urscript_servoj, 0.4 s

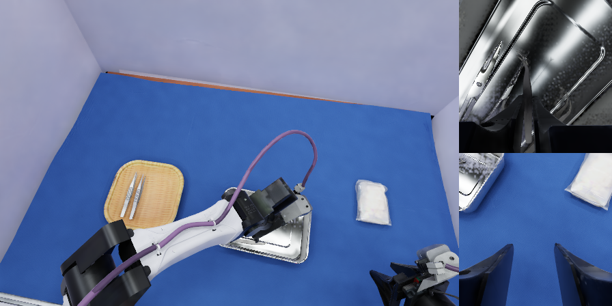R joints -30 48 33 -35 -46 -39, 237 -316 142, 74 40 -54, 47 -88 0, 44. L joints -49 125 92 -32 4 8, 310 -60 19, 21 -35 -91, -84 -54 1, 8. Camera 143 -1 749, 45 7 -89, 17 -99 0
servoj([-0.5201, 0.8315, 0.5842, -0.6056, -0.8001, -0.6855]) # right
rq_move(126) # right
servoj([-0.8519, 2.1891, 1.6001, -0.5580, 0.0670, 0.1338]) # left
rq_move(230) # left

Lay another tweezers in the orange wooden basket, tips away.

rq_move(129) # right
servoj([-0.8689, 2.2418, 1.7040, -0.6457, 0.0488, 0.1221]) # left
rq_move(255) # left
